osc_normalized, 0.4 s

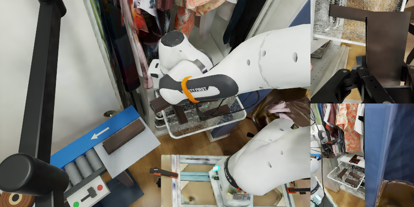R 252 -286 182, -8 2 -100, -48 87 6, 46. Camera 322 146 968, 1 -45 -89, -100 -2 0

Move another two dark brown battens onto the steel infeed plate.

[0.264, 0.224, 0.109, -0.005, -0.035, 0.061, 0.87]
